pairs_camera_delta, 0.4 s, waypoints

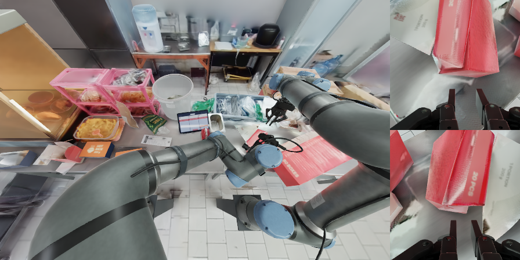R 505 -46 747, -27 80 54, -83 -48 29, 18. L 335 130 641, 31 15 94, 75 56 -34, 26. Camera 768, 0 -52 -86

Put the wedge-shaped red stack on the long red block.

R: position x=-3 y=+9 z=+9 rotation rx=+0.1 ry=+0.1 rz=-0.1 grip=+1 | L: position x=+4 y=+2 z=+13 rotation rx=+0.0 ry=+0.1 rz=+0.1 grip=-1
